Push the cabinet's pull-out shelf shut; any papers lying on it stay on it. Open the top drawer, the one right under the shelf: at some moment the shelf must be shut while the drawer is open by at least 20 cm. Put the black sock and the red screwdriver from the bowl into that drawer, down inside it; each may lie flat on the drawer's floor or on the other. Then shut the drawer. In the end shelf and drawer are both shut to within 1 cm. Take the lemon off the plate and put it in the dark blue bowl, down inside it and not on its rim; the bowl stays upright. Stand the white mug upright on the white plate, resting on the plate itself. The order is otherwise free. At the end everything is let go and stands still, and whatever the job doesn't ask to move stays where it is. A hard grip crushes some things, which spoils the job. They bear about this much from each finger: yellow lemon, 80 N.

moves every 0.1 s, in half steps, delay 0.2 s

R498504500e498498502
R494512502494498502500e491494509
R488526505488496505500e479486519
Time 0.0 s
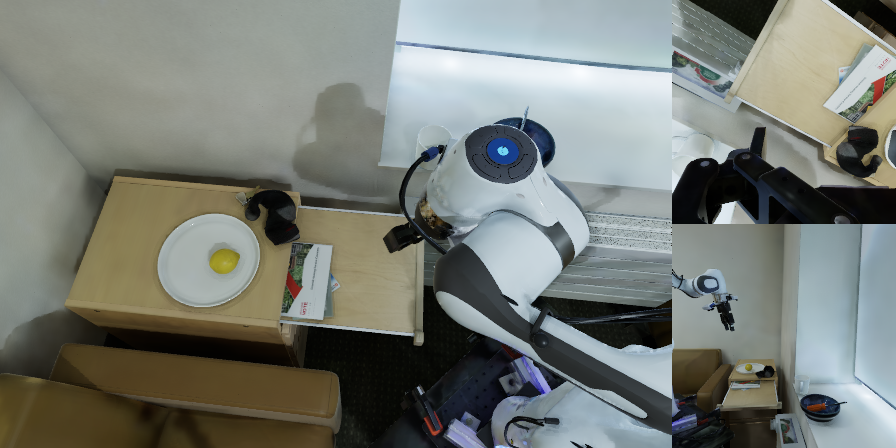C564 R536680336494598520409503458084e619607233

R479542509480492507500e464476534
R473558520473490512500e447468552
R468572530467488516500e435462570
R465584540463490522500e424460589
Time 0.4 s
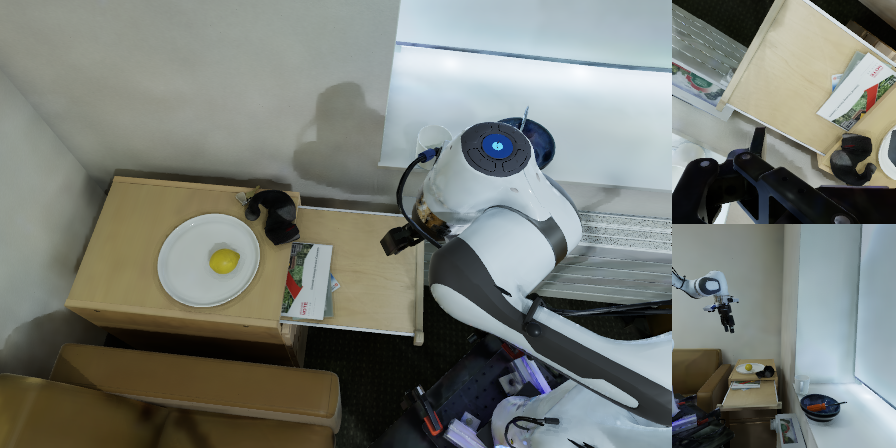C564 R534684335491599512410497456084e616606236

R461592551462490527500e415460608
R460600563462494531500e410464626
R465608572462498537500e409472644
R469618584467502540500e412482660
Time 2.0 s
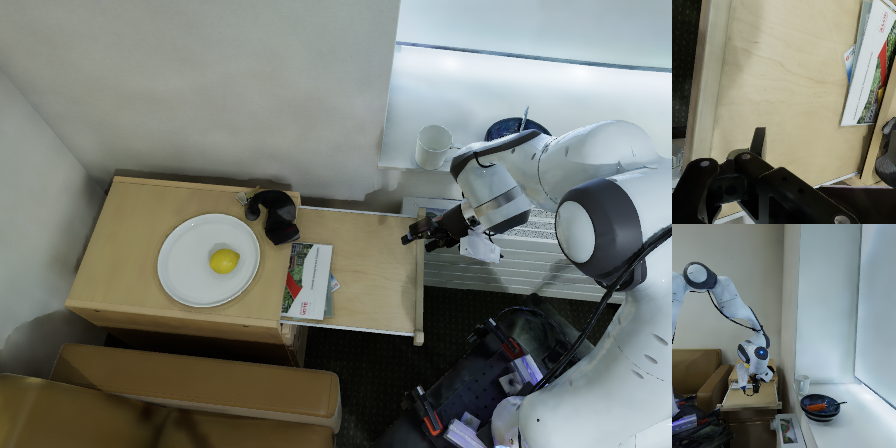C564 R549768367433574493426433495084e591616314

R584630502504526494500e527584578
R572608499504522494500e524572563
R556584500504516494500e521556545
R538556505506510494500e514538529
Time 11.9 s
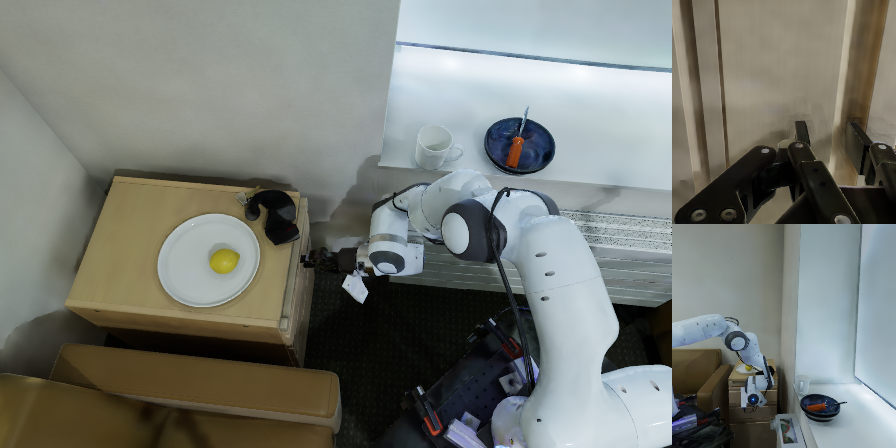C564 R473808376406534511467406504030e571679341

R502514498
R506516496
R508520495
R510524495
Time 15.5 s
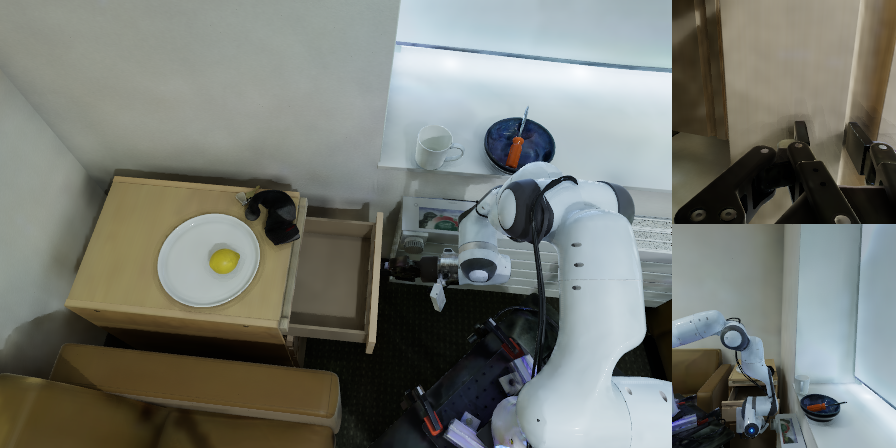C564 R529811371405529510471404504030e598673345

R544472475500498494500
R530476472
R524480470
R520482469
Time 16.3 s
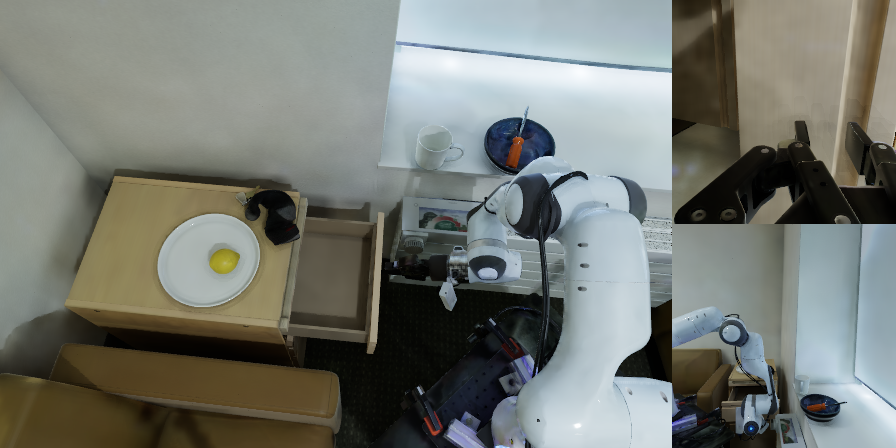C564 R535808370406533510467406504030e600668345

R502496494
hold
R496504500
R496504502
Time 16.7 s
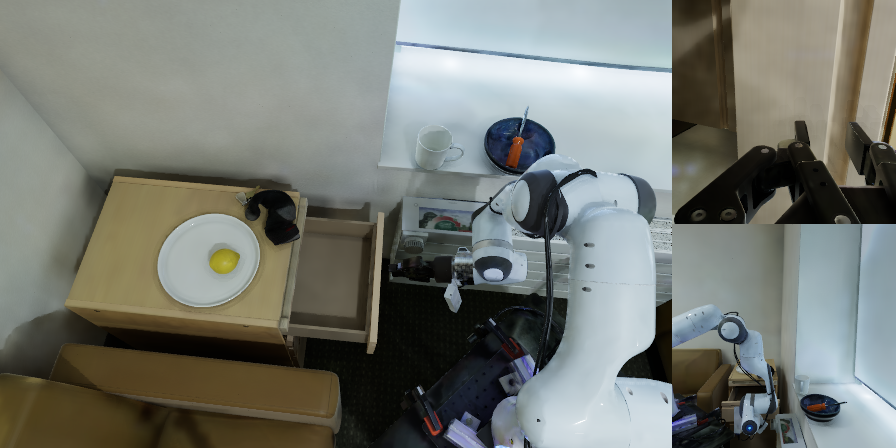C564 R537806369406534510467406504030e601666344

R496504502
R496504502
R496504502
R496504502
R496504502
R496504502
R496504502
R498506504
R500506504
R500506504
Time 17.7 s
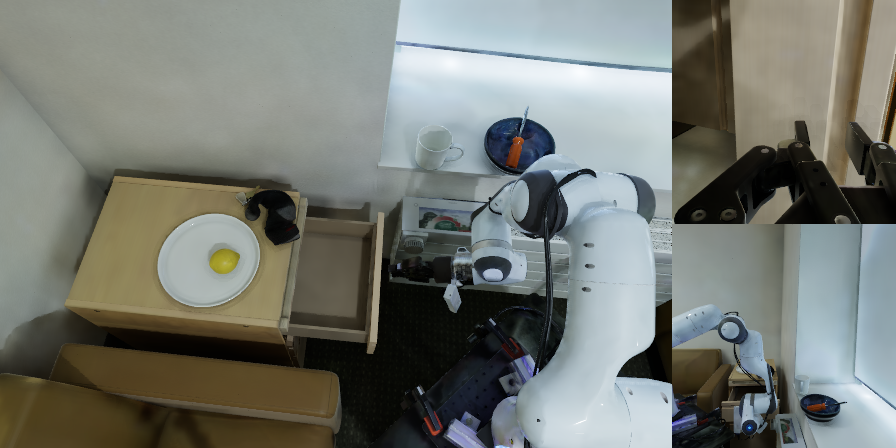C564 R536806368406534510467406504030e601666344

R500506502
R500506500
R500504500
hold
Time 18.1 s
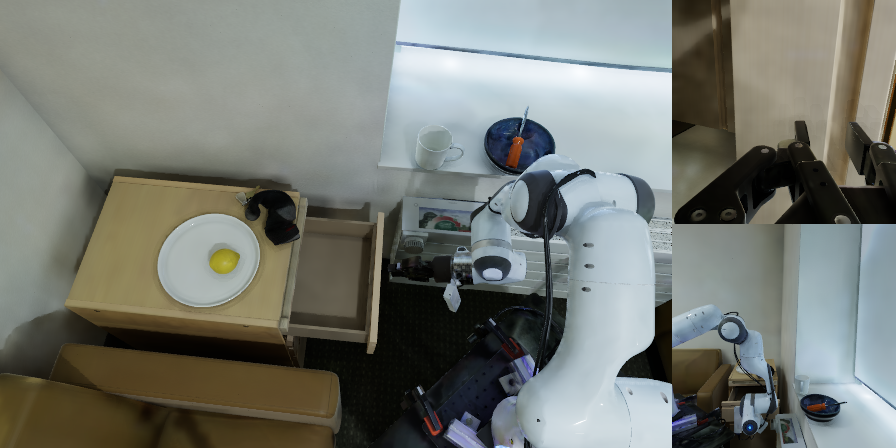C564 R536807369406534510467406503030e600666345

hold
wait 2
R512476505499502492500
R525454510497502484500
R545416521496504472500
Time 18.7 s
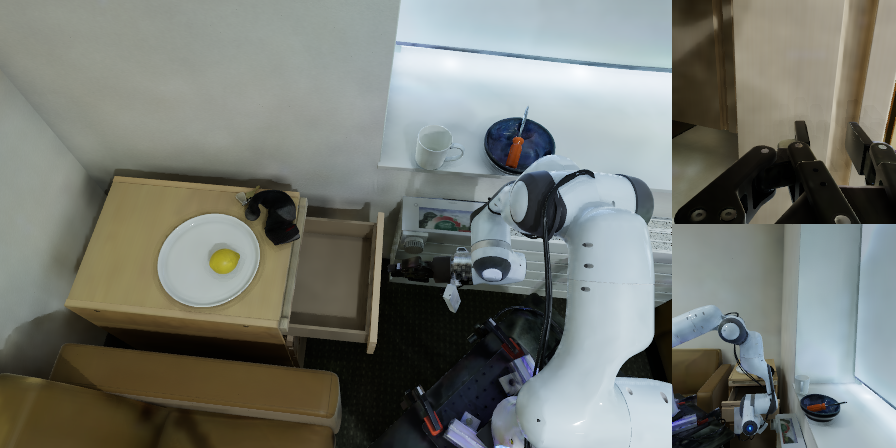C564 R537807369406534510466406503030e600665344

R560380528496506462500
R571352537495510454527
R575338541495514450527
R551372519496512462525
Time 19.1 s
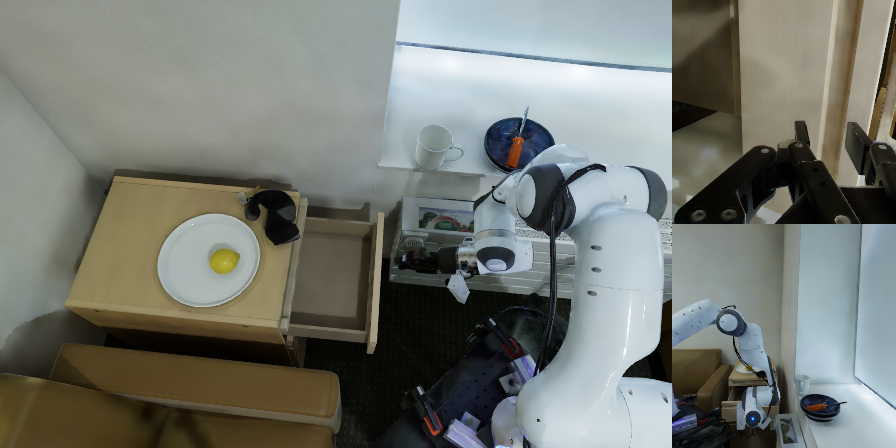C564 R545797377414550511450414505037e598650339

R551374517496514462517
R557382518495516460509
R570376529497518454500
R575362537497518452500
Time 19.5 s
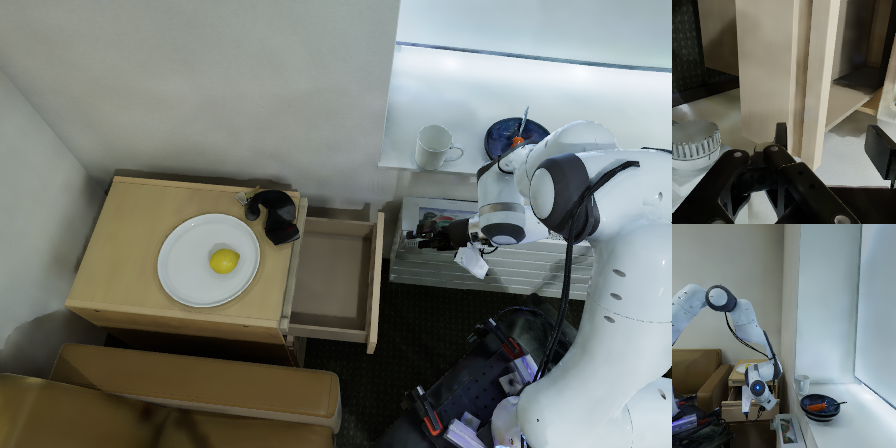C564 R553781385428568516433427509058e594629327

R579356541497518452500
R581358543497520452500
R589372544499520454500
R595386546499520454500
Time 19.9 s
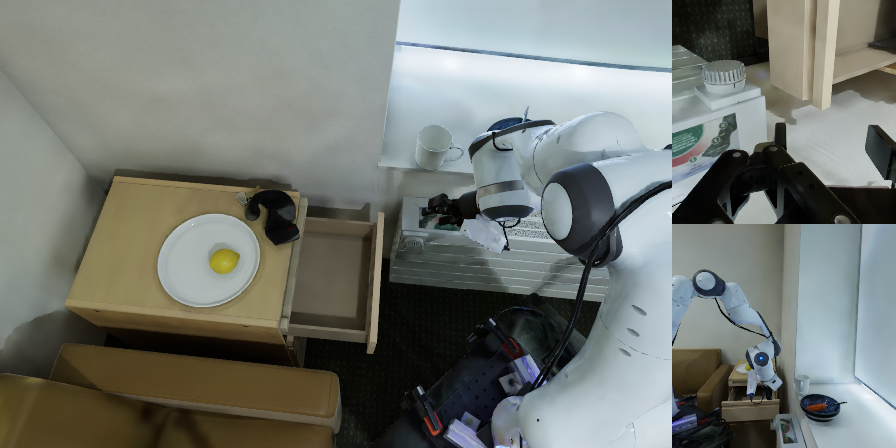C564 R563765395447582521418444514058e591618317

R591412538497518462500
R584434533496516468500
R580450529496514472500
R559468516497510480500
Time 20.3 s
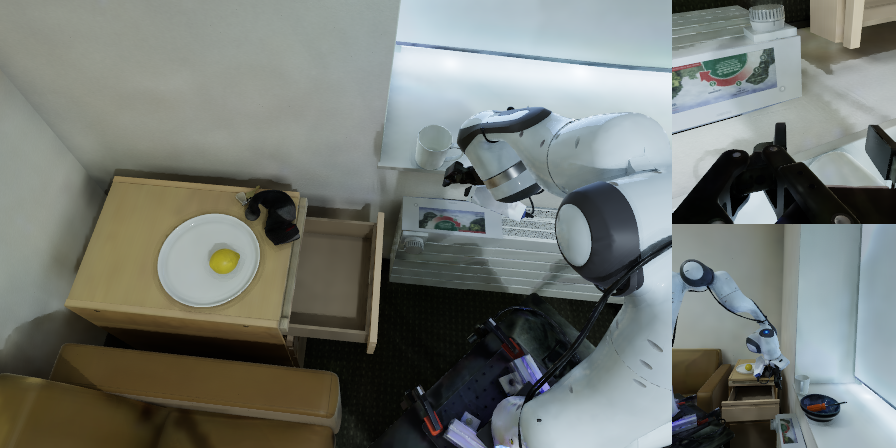C564 R577749405468591525409463520058e590611308

R558472524499510482500
R562474530499510482500
R573472539499510480500
R558480532497508484500
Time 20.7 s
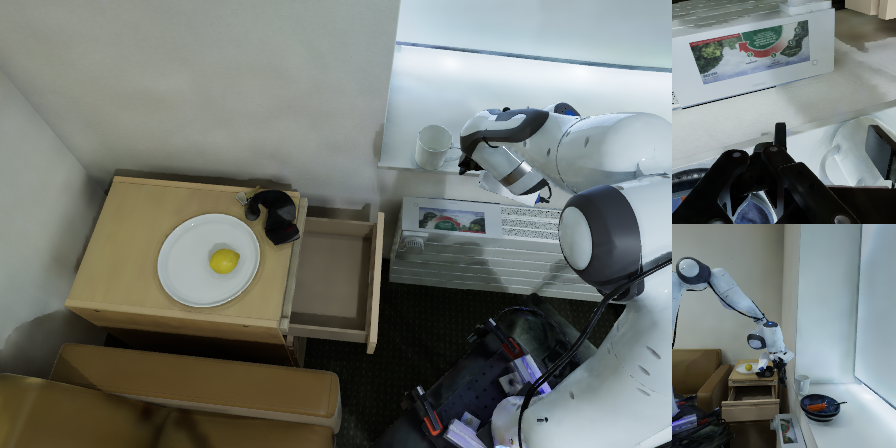C564 R586745410480594526407474524058e590610306

R563488536497508484500
R567498538495508484500
R577502545495508482500
R560506534495508486500
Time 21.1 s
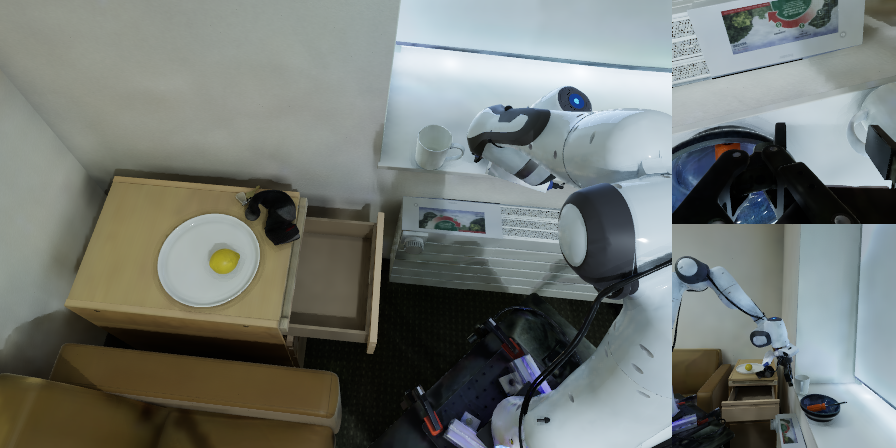C564 R596740416489595528405482527058e589611307

R563508538493508486500
R565508538493506486500
R569506540493506486500
R565506536493506488500
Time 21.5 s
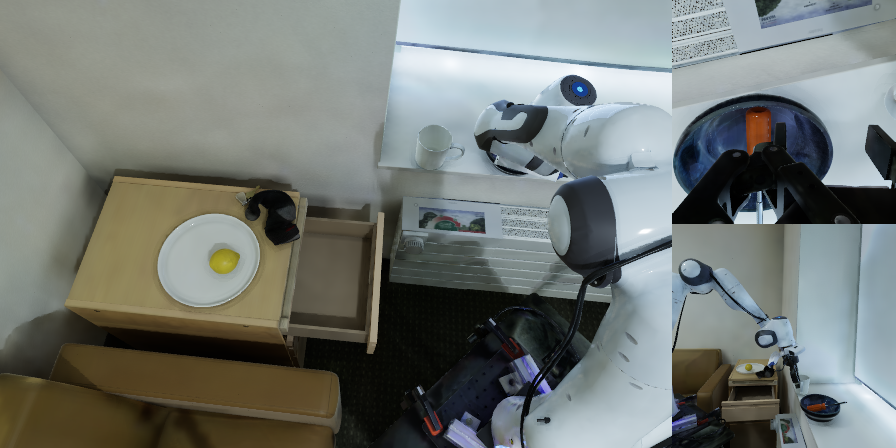C564 R605740423497596528405489530058e588614311

R556508530493506488500
R546508523493506490500
R539508517493506492500
R533508512494504494500
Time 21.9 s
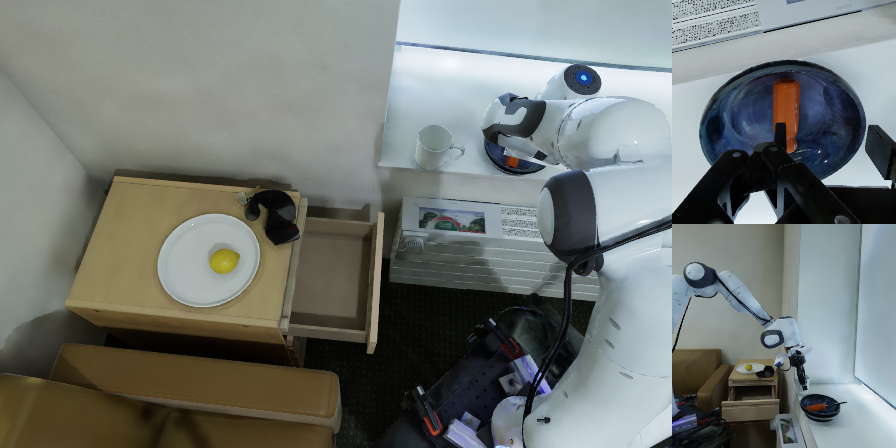C564 R614740429504596528405495532058e588617315

R529506508494504494500
R524506506494504496500
R524506504494504496500
R524506504494504496500
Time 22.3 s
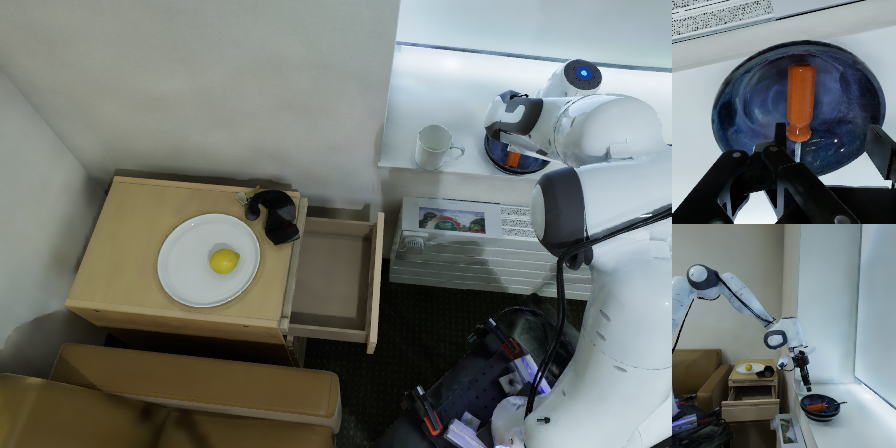C564 R618740432507596529405497532058e587619317

R524506502494504496500
R520506499494504496500
R514506495492504499500
R509506491492504499500
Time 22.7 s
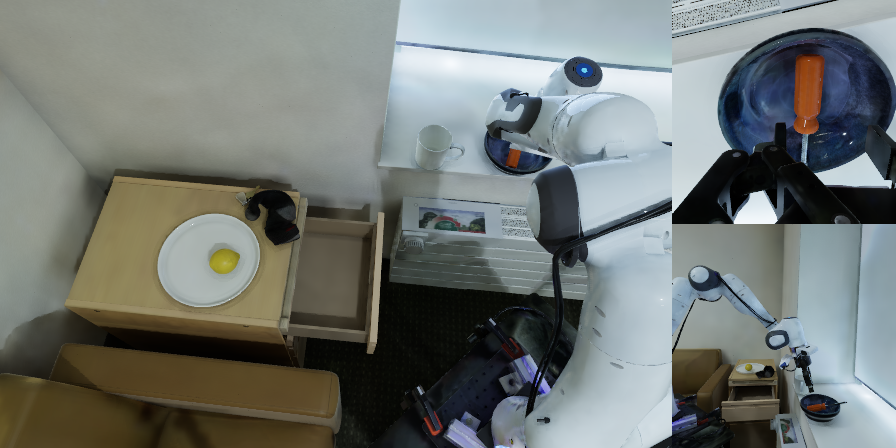C564 R620740433509595529406499533058e587620318

R509504491494502500500
R509504491494502500500
R509504489494502500500
R507504491
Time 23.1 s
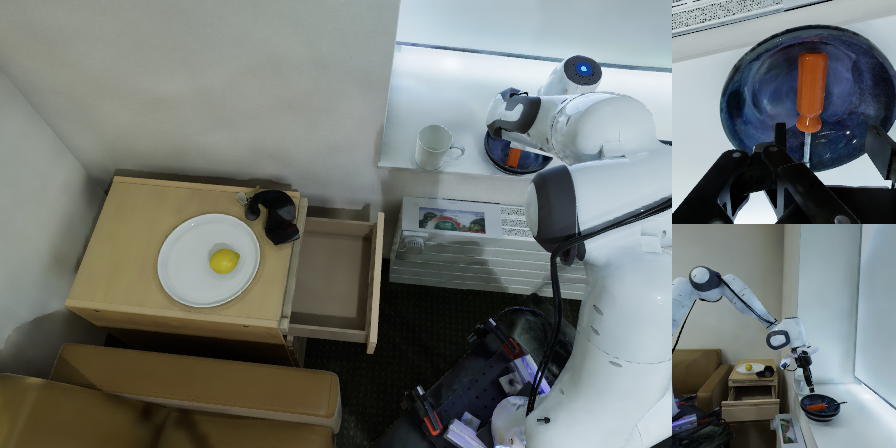C564 R620740433509596528406499533058e587620318

R504502496
hold
hold
hold
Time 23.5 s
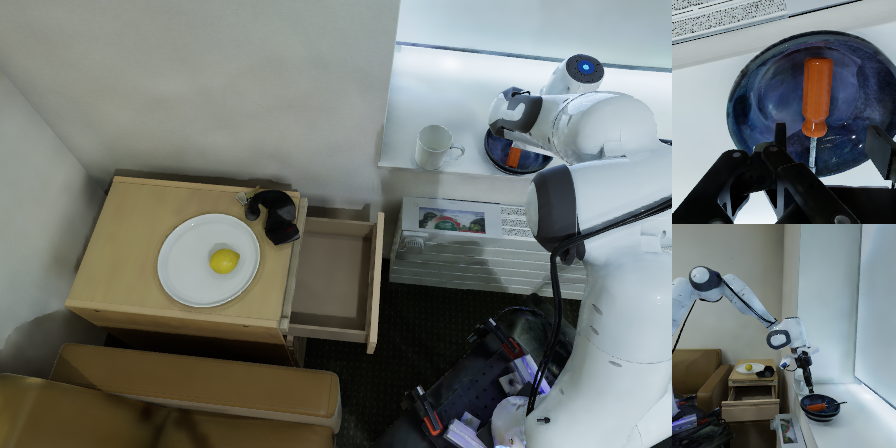C564 R621740432509596526406500534058e587620319

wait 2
R500524504
R499550510
R499576518
R500586526502498500500
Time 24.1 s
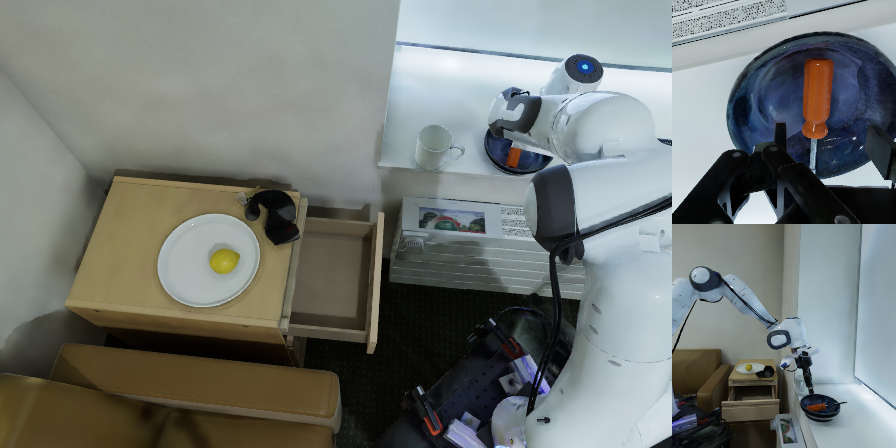C564 R621744432510597524406501534058e586623321

R504584532
R506560528506496502500
R506548528506496502500
R506536526506496504500
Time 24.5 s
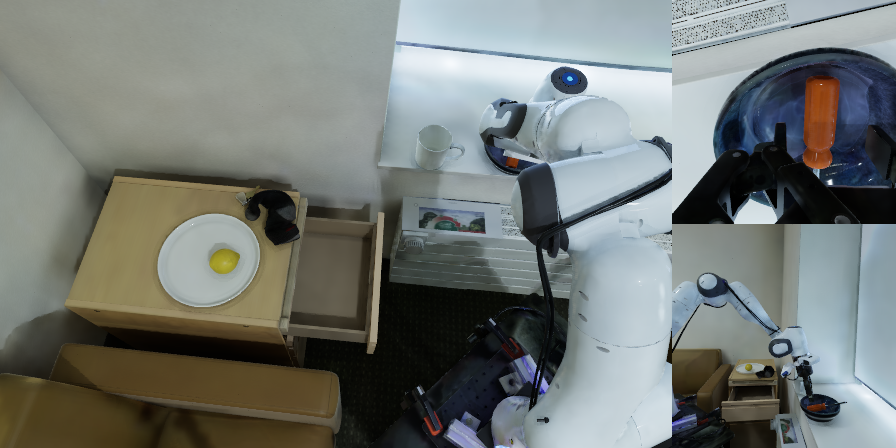C564 R621754433511597523406502534058e585628325

R504532524506496504500
R503528522506496504500
R503520520506496504500
R503518518506496504500
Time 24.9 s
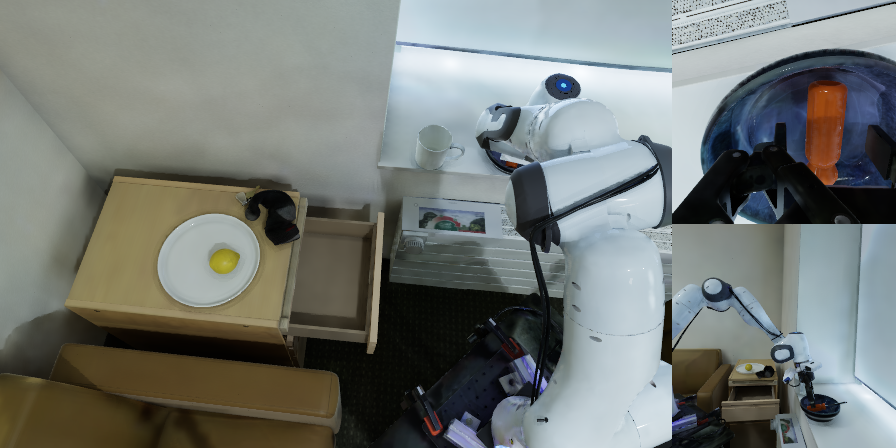C564 R621760435511597522406502534058e585632329

R503518516508496503500
R503518516508496503500
R503520516506496504500
R503520516506498504500
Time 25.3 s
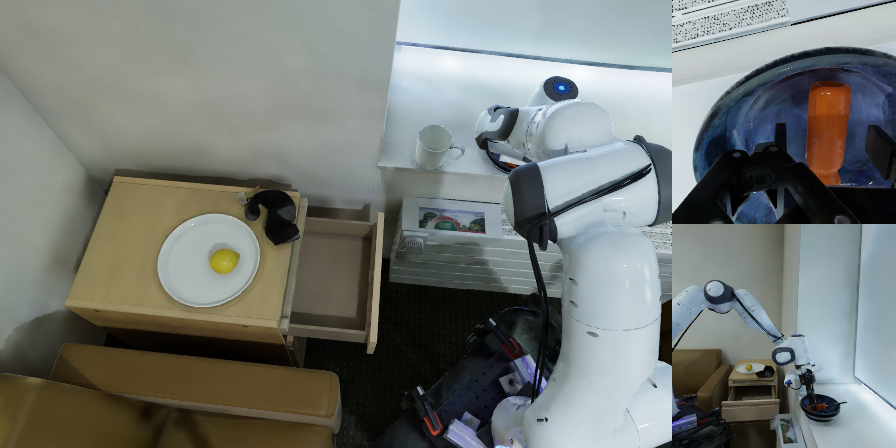C564 R622762436510597523406502534058e586634330

R503514514506498504500
R501510512506498504500
R501506510506496504500
R501502510506496504500
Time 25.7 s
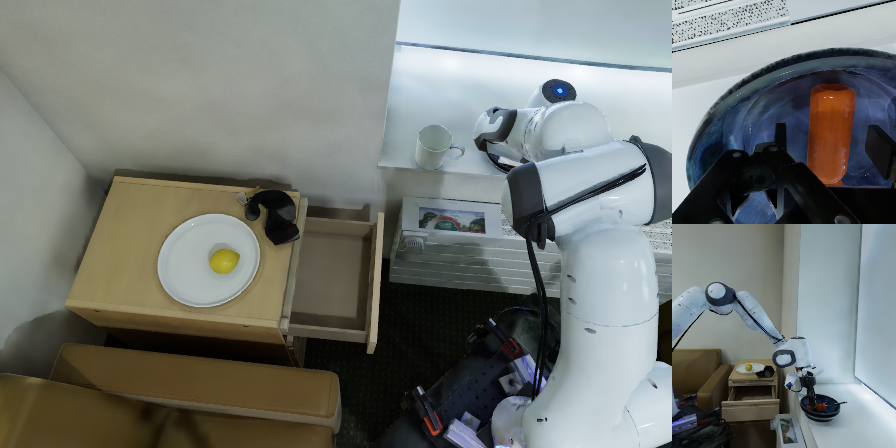C564 R622764437510597523406502534058e586636332

R501500510506496504500
R501500510506496504500
R502502506506498502460
R502500504504498502460
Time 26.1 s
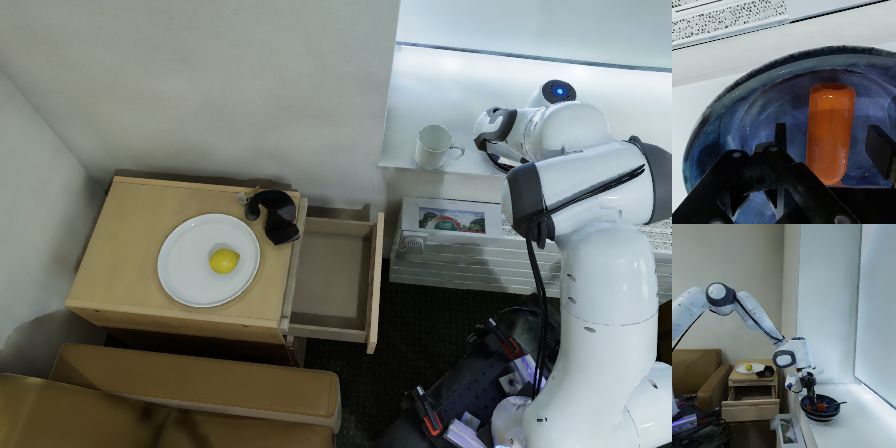C564 R622764437510597524406501534058e586636332

R500500500502498500460
R498500498500498500460
R498500498500500500462
R498500498500500500471
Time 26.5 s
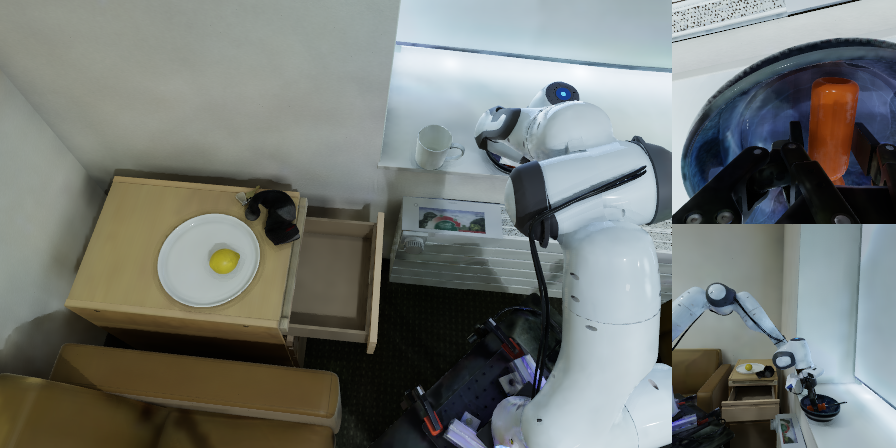C564 R622764438509596526405500533029e587636332

R498500496500500500471
R498500496500500500471
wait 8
R500500496
R500500496
R500500496
R500500496
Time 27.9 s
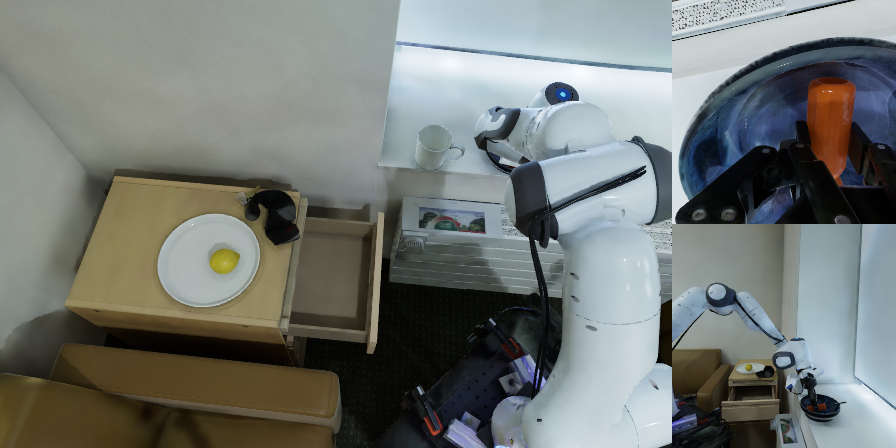C564 R622764438509596526405500533029e587636332

R500500496
R500500496
R500500496
R500500496
R500500496
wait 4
R500478498
R500456500
R500412500
R500372504
R481356483
R463356460
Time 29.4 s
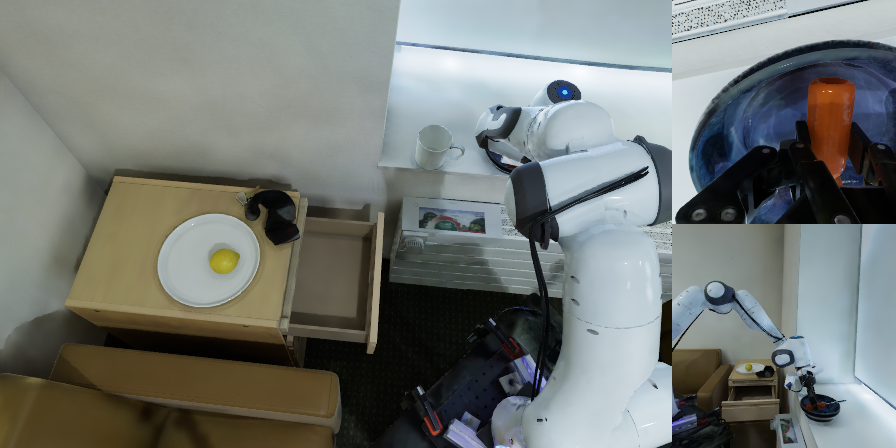C564 R622758438509596526405500532029e586632328

R448400435
R439440420
R438472416
R460482439
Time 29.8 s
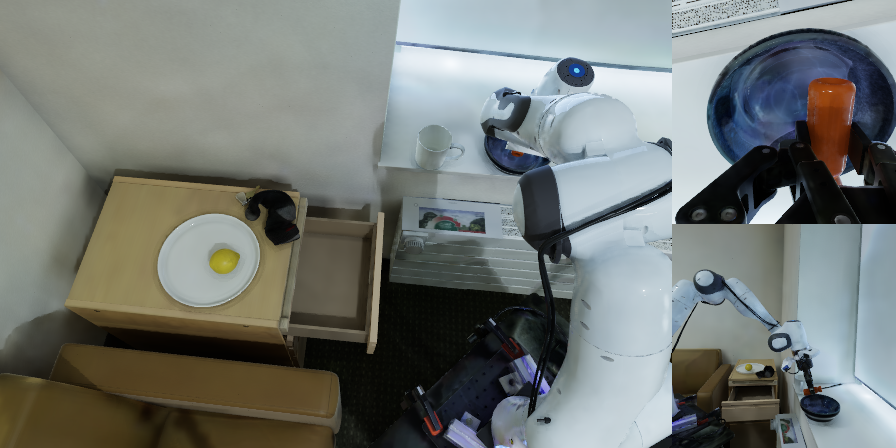C564 R614743429507597525405499531029e583621318

R462482446504504496490
R463480450504504496490
R456478445506504496490
R463474462506504498490
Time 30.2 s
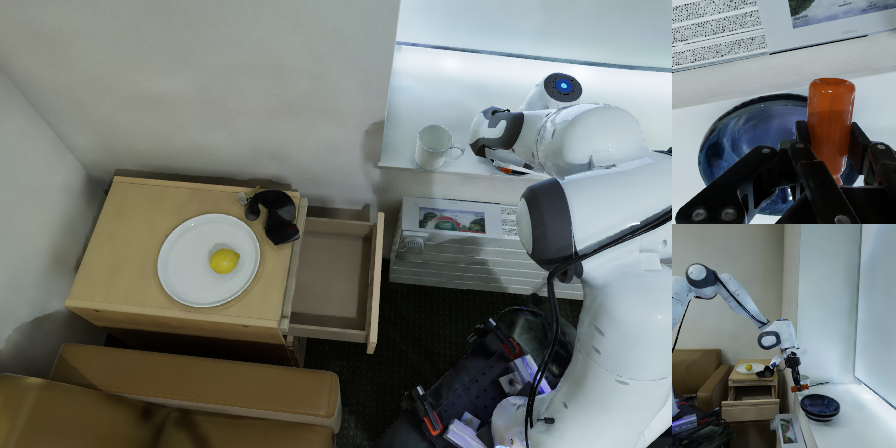C564 R607744419508597523405500531029e581616311

R459474461506504500490
R455476459506504500490
R451476453508504499490
R460476469508504499490
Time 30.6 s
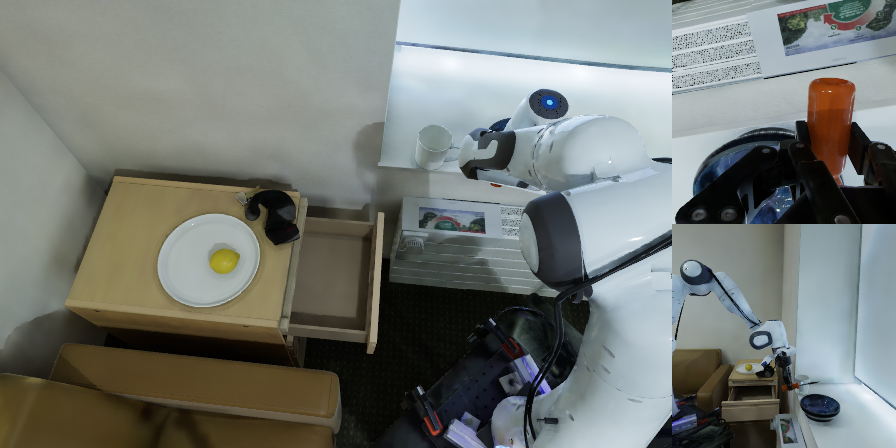C564 R599745408508597522405501531029e580611304

R454480469508502499490
R450482469506502500490
R444484466506502500490
R455482481506502500490
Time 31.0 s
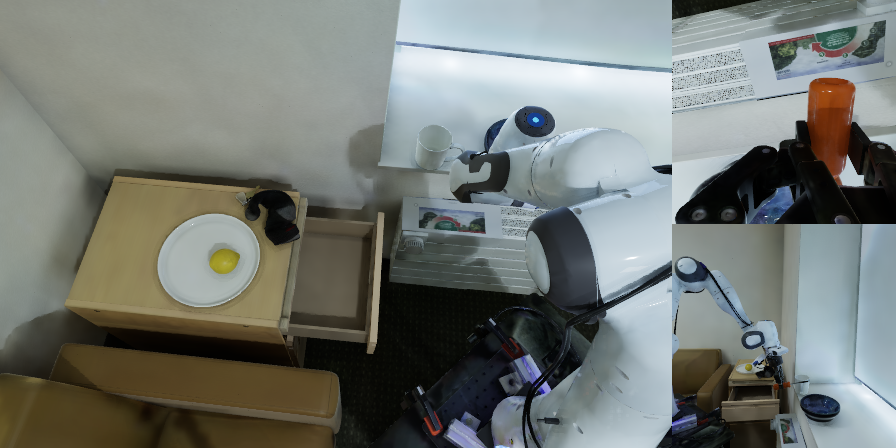C564 R591746399508597521405501531029e579609299

R449484483506502502490
R447488483506502502490
R439492480506500502490
R449488491508502501490
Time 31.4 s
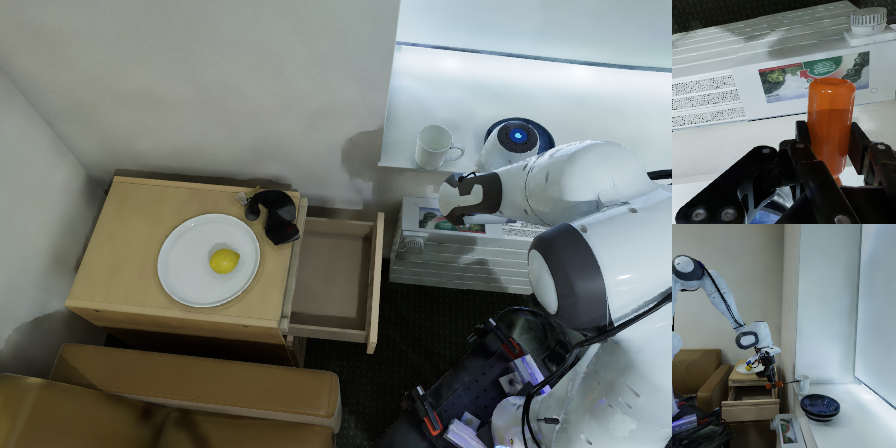C564 R584748391508598520405502530029e578607295

R445492494506500502490
R441496494
R433500490504500502490
R444496502
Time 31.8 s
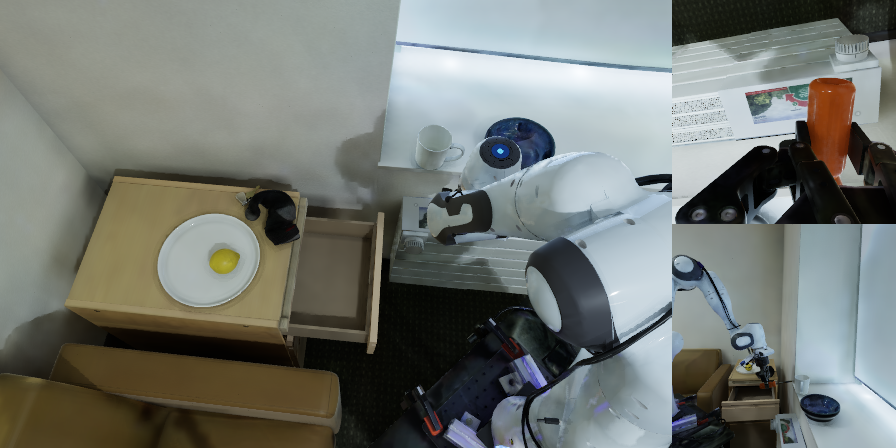C564 R574752383507598518404502528029e576607292

R438500502504500502490
R434504504504500502490
R424512499502500502490
R436508508
